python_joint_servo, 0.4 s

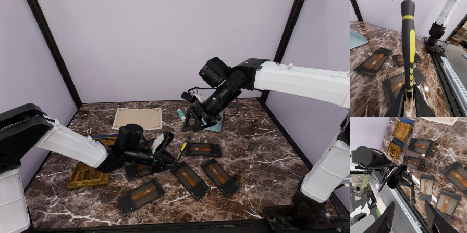R joints 46 91 84 -56 -29 17, 232 -88 229, -2 63 -77, 50 -66 -56, 56. L joints -53 109 48 34 37 2, 195 -31 101, -6 -93 -36, -97 -3 25, 12. Camera -183 1 622, 77 -7 -63, -10 -99 -1
right.servo_j([0.795, 1.596, 1.469, -0.974, -0.505, 0.301])
right.gripper.move(0.056)
left.servo_j([-0.924, 1.902, 0.829, 0.597, 0.654, 0.038])
left.gripper.move(0.012)

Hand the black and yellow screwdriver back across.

right.servo_j([0.832, 1.686, 1.564, -1.198, -0.456, 0.226])
left.servo_j([-0.901, 1.928, 0.880, 0.465, 0.742, 0.187])
left.gripper.move(0.000)
